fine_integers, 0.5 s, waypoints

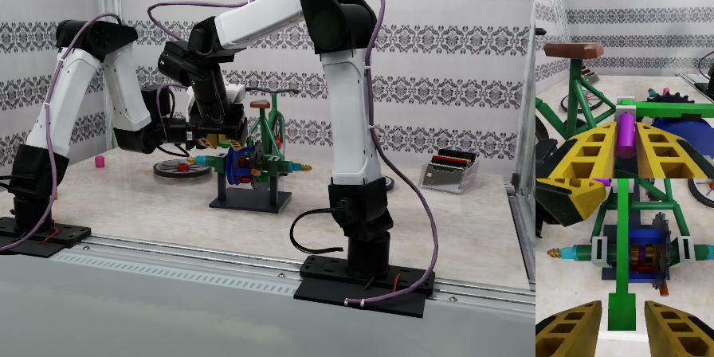R 216 14 148, 59 3 -81, 6 -100 0, 36. L 350 53 142, 6 -100 1, -100 -6 0, 13. Camera -865 -412 398, 92 29 -27, 30 -95 1
21569,1406,14801,-29680,-878,-9756,3596,35018,5255,14221,12420,-11698,12618,1262

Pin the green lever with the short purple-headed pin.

21575,1417,14804,-29663,-852,-9770,3712,35303,4520,14582,12331,-11812,12689,1128
